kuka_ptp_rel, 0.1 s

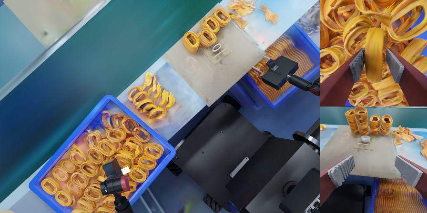R joints 66 -70 -70 -135 28 64 1, 308 -403 137, 77 0 -64, 1 -100 0, 70. L joints -125 -64 116 -97 -46 115 80, 445 426 133, -3 -10 -100, -92 38 -1, 32. Camera 486 121 1530, 2 -3 -100, -73 -68 0

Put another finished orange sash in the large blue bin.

L: GRIP(32.7)
